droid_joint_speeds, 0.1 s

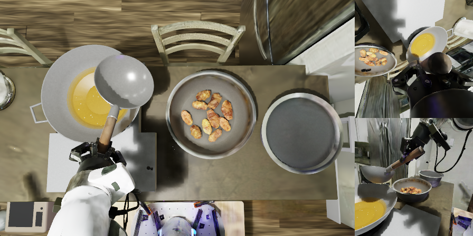R joints 0 -40 19 -133 15 126 36, 441 200 407, 50 17 -85, 29 89 34, 31. Camera 454 -13 1011, 10 1 -99, -1 -100 -1

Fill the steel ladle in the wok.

[0.05, -0.03, 0.31, -0.24, -0.19, 0.38, 0.15, 1.00]
